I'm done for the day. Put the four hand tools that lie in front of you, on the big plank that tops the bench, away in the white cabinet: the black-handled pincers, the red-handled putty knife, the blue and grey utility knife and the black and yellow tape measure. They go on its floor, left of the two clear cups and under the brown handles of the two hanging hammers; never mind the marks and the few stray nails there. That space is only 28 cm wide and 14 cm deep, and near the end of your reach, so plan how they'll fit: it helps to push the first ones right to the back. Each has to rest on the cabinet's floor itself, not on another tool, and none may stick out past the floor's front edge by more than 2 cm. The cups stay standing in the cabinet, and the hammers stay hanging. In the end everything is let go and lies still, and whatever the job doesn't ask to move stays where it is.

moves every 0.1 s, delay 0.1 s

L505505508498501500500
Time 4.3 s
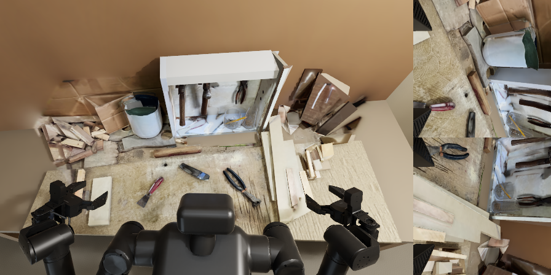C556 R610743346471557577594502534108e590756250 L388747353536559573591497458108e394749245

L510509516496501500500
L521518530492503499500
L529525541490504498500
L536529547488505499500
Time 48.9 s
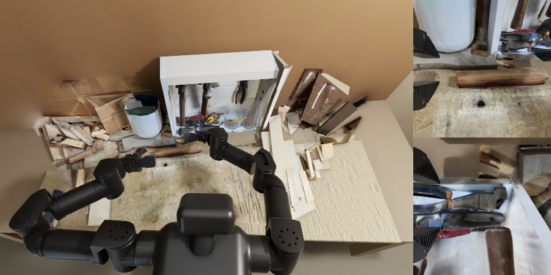C556 R489792461477571567495430572067e555723350 L423769402507574567507567426036e363705299

R499504495496496500481
R500504497497498500488
R503504498
R502505497
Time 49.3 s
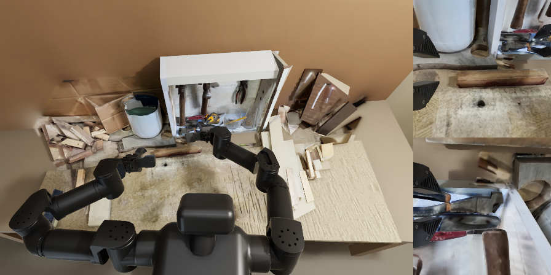C556 R489791459472572564492432573037e558722350 L423769402507574567507567426036e363705299

R502505498
R502505498
R502505498
R502505498
R501504498
R502497494
R502490491
R503481484
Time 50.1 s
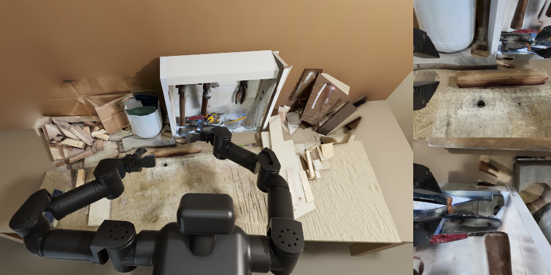C556 R490791457473573563492433574036e560722350 L423769402507574567507567426036e363705299

R505478476
R510475461
R513471450
R511472451
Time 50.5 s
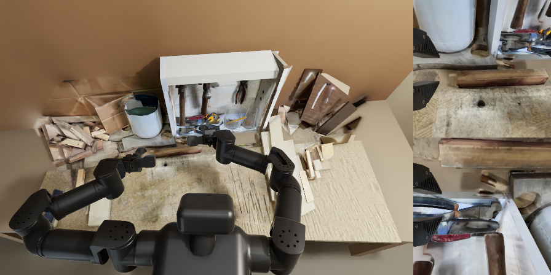C556 R494783445474573563492434574036e572719348 L423769402507574567507567426036e363705299

R509474456e531502488
R507481468e520504490
R504488478
R502494490
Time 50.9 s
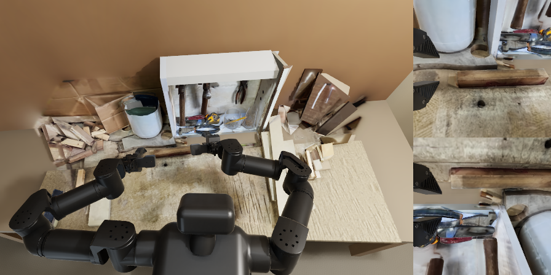C556 R497775430473573563492433574036e584719344 L423769402507574567507567426036e363705299

R500497497
hold
hold
hold
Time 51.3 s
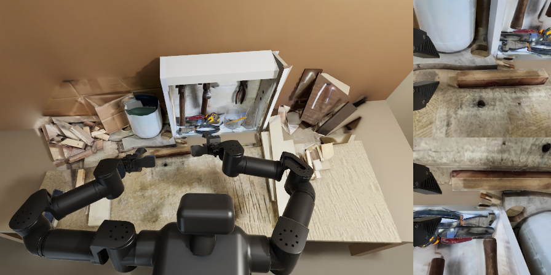C556 R498774428473573563492433574036e585718344 L423769402507574567507567426036e363705299

hold
hold
hold
hold
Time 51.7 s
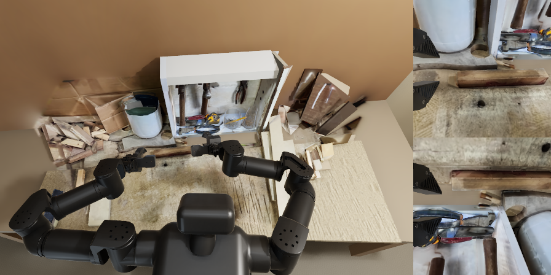C556 R498774428472573563492433574036e585718344 L423769402507574567507567426036e363705299

hold
hold
hold
hold
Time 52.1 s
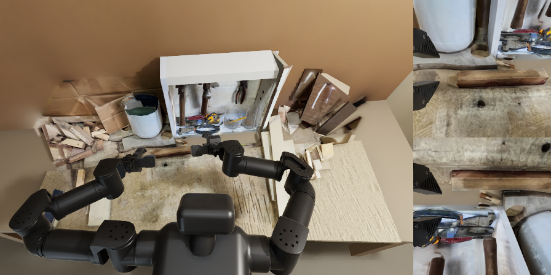C556 R498773428472573563492433574036e585718344 L423769402507574567507567426036e363705299

hold
hold
hold
hold
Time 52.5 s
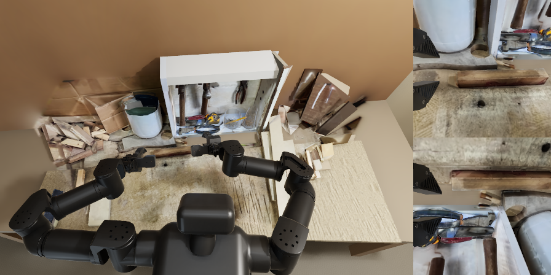C556 R498773428472573563492433574036e585718344 L423769402507574567507567426036e363705299

done
